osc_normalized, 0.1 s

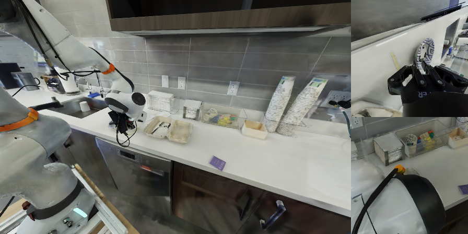R 406 180 55, 12 66 -74, 8 73 67, 26. Camera 35 -461 492, 74 47 -49, 55 -84 3

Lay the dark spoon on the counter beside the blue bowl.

[0.075, -0.079, 0.057, -0.101, 0.000, 0.048, 0.41]
